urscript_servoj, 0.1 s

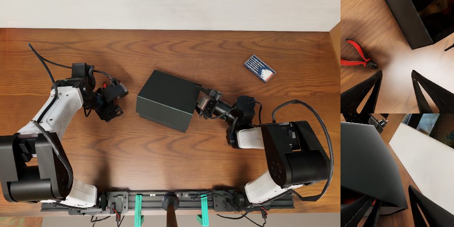R joints 6 105 26 68 -47 -46, 369 -89 124, 59 79 -15, 68 -39 63, 47. L joints 3 100 64 -48 24 53, 336 207 68, 13 -38 -92, -80 -59 13, 57. Camera 64 27 790, 33 -4 -94, -2 -100 3
servoj([0.1013, 1.8351, 0.4559, 1.1823, -0.8136, -0.8023]) # right
rq_move(124) # right
servoj([0.0553, 1.7476, 1.1229, -0.8352, 0.4141, 0.9274]) # left
rq_move(93) # left

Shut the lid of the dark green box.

servoj([0.0635, 1.8646, 0.4228, 1.1936, -0.8607, -0.8239]) # right
rq_move(92) # left
